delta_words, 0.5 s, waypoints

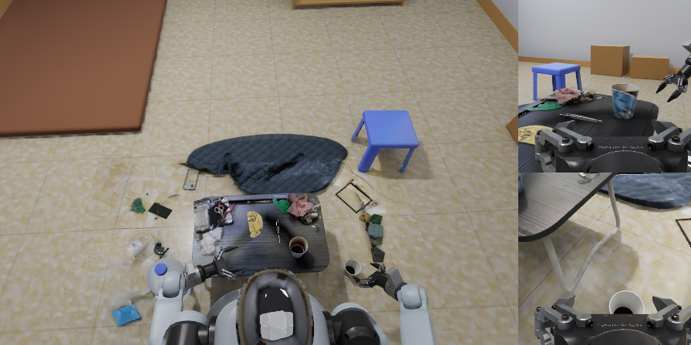R 442 1431 414, -35 76 55, 84 -1 54, 102. L -78 1299 428, 89 19 41, 42 -2 -91, 102. Camera 1667, -1 84 55, 100 1 0

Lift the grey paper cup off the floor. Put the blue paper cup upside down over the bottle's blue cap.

R right 37 down 95 away 11 tipnear 1 L right 129 down 36 away 34 tipaway 3 cw 7 tipright 3
